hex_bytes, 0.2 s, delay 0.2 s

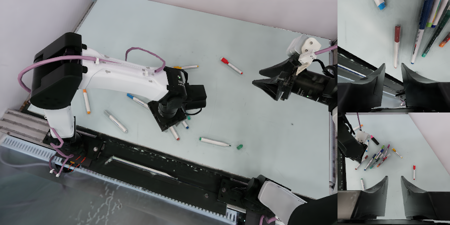R 245 465 308, -75 28 60, 58 -16 80, 33. L 1 667 242, -10 98 14, 87 2 49, 38. Camera 712, 0 92 40, 100 0 0

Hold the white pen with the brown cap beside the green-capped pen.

8008008008008008009C87F37FD8597F68007FE906
